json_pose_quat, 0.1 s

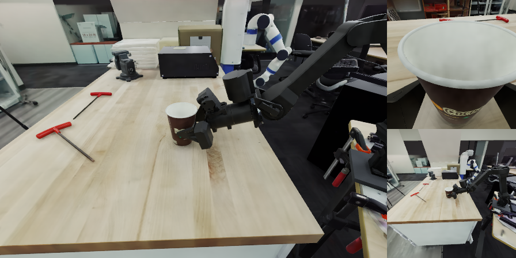R 511 210 59, 86 36 -36, 38 -92 0, 74. Camera 255 547 334, 46 -69 -56, -84 -55 -1
{"arm": {"position": [0.511, 0.210, 0.059], "rotation": [0.110, -0.808, -0.160, -0.557], "gripper": 0.074}}

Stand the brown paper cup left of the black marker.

{"arm": {"position": [0.511, 0.210, 0.055], "rotation": [0.110, -0.808, -0.160, -0.556], "gripper": 0.076}}
